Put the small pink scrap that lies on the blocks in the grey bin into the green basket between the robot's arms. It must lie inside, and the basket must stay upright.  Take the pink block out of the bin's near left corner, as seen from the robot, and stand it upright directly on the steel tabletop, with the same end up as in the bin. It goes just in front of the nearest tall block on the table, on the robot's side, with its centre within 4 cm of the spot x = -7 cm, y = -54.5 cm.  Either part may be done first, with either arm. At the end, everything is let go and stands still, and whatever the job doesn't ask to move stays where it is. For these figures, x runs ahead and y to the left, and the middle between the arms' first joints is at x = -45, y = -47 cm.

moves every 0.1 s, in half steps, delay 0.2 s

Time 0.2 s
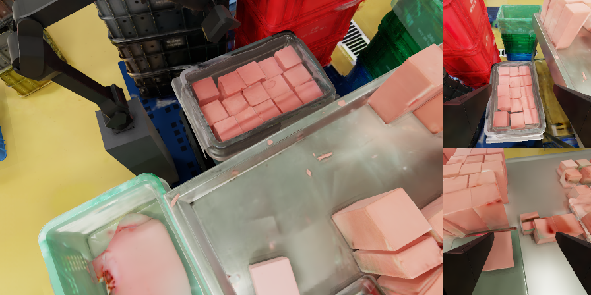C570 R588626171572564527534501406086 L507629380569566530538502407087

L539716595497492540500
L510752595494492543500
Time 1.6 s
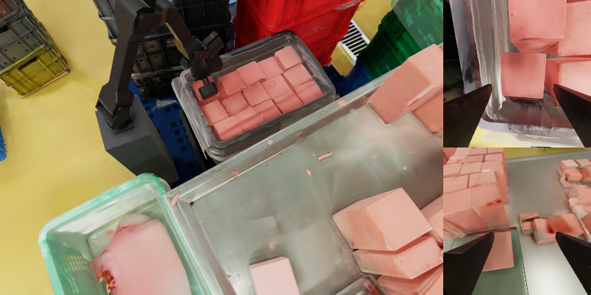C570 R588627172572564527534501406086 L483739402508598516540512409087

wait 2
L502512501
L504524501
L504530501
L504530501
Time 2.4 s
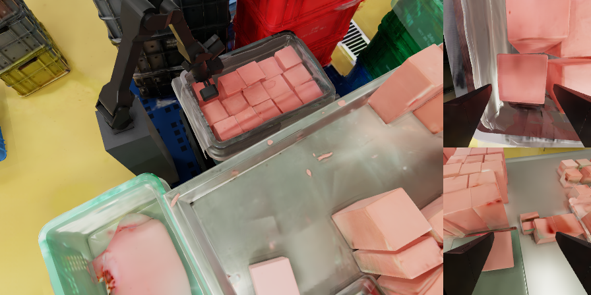C570 R588627172572564527534501406086 L484743402509598516540512409087

L502516501
L500522500
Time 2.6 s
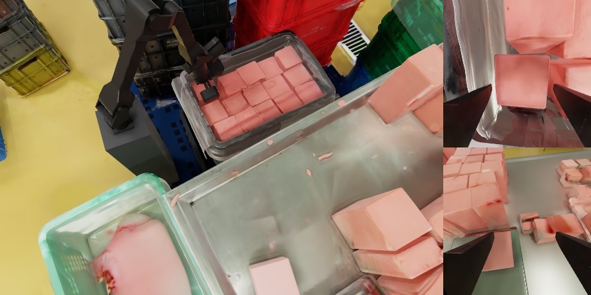C570 R588627172572564527534501406086 L484746403509598516540512409087

L499516502
L496506509
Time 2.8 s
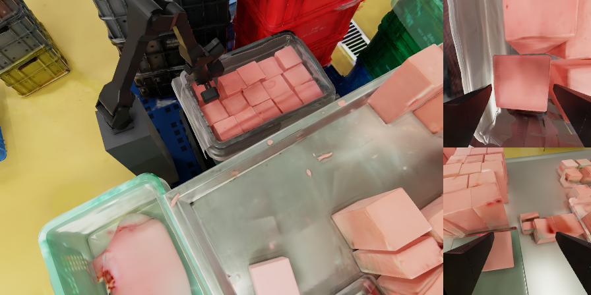C570 R588627172572564527534501406086 L484747403509598516540512409087

L495500512
L497500511
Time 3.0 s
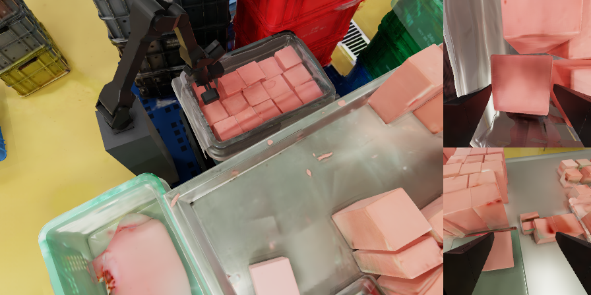C570 R588627172572564527534501406086 L484749403509598516540512409087

L496506507498500499500
L499510502495500497500
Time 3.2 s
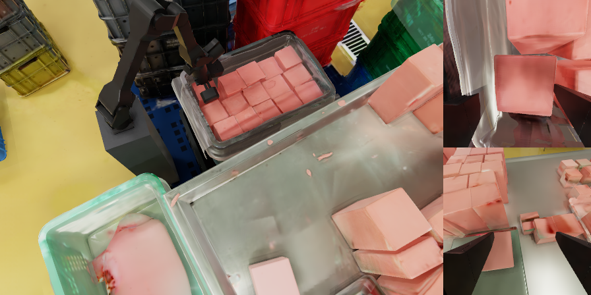C570 R588627172572564527534501406086 L484749404509598516540511409087

L499510502495500497500
L498510501493500498500
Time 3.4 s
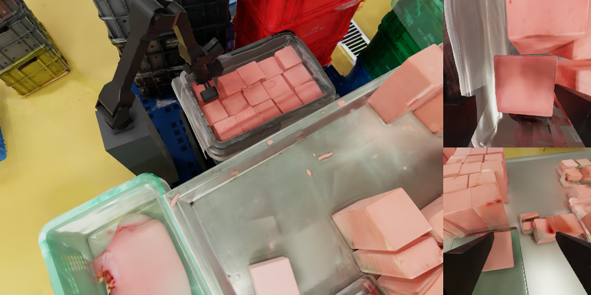C570 R588627172572564527534501406086 L484749404510598514540509409087

L499512498493500498500
L500514500493500496500
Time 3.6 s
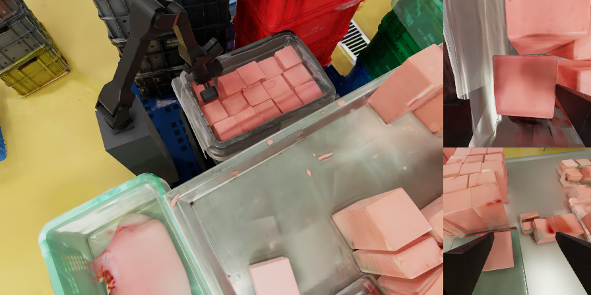C570 R588627172572564527534501406086 L484750404511599513540507409087

L499516496491500496500
L501516498491500496500
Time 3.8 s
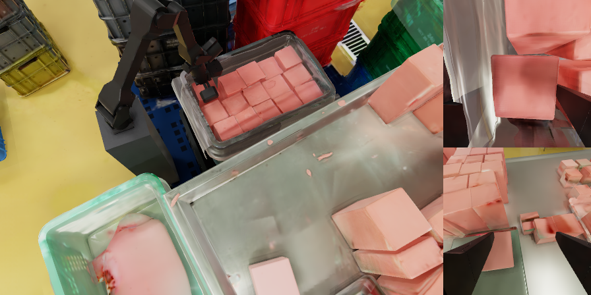C570 R588627172572564527534501406086 L484752404512599510541505409087

L501510498495500497500
hold
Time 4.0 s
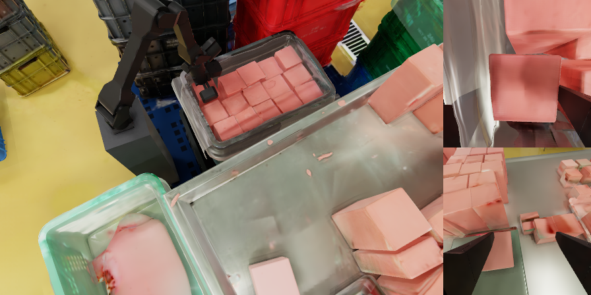C570 R588627172572564527534501406086 L484753404513599507541501409087

L499502498498500501460
L499502498498500501460
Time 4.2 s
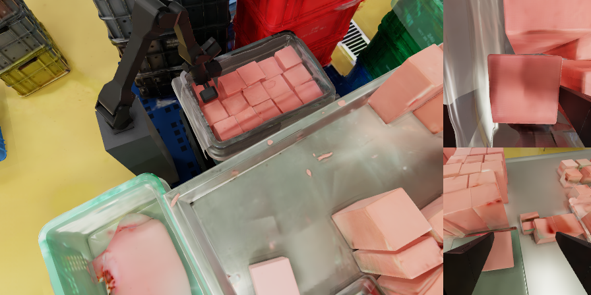C570 R588627172572564527534501406086 L484753404514599507541500409087

L499502498498500501460
L499502496500500500460
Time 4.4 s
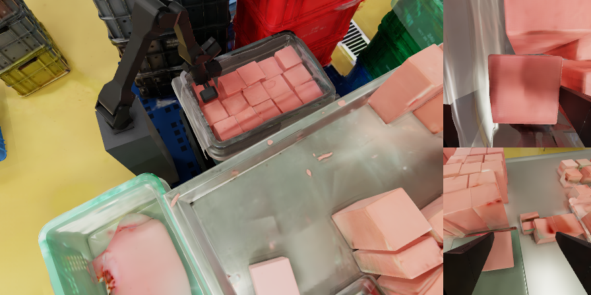C570 R588627172572564527534501406086 L484753404513599507541501409082

L499504498500500500460
L499490496
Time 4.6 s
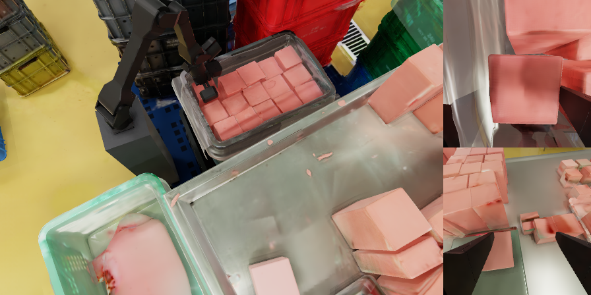C570 R588627172572564527534501406086 L484753404513599507541501409081

L499478498
L499472496
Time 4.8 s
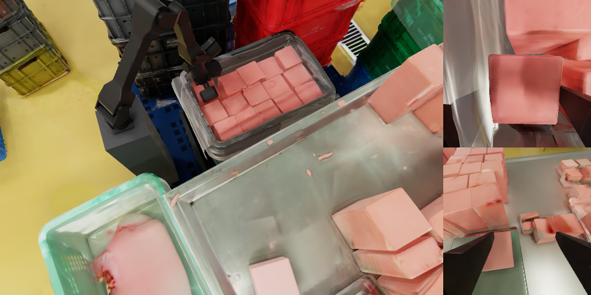C570 R588627172572564527534501406086 L484753404514599507541501409081

L502466501
L505462505
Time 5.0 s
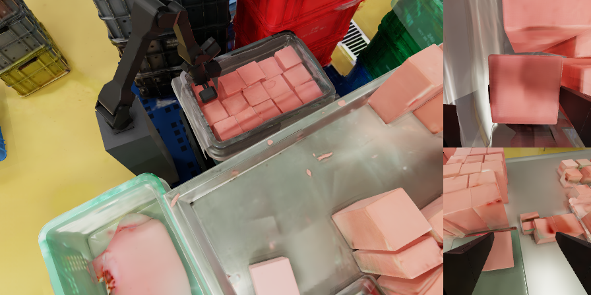C570 R588627172572564527534501406086 L483752403512599505541500409081

L507464504
L505464505
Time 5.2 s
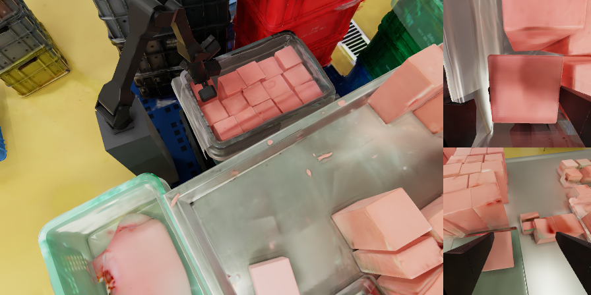C570 R588627172572564527534501406086 L483749403512599505541499409081

L505464505
L504474507
